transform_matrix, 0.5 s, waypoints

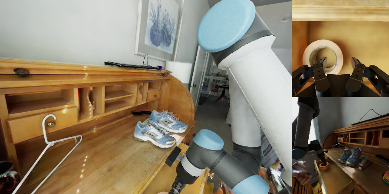R 345 64 93, 26 0 -97, 0 -100 0, 58. Camera 258 460 571, 55 -80 -24, -81 -58 10
matrix: 0.965 0.000 0.261 0.345 0.000 -1.000 0.000 0.064 0.261 0.000 -0.965 0.093; gripper: 0.058

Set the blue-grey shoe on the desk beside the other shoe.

matrix: 0.965 0.000 0.263 0.345 0.000 -1.000 0.000 0.060 0.263 0.000 -0.965 0.133
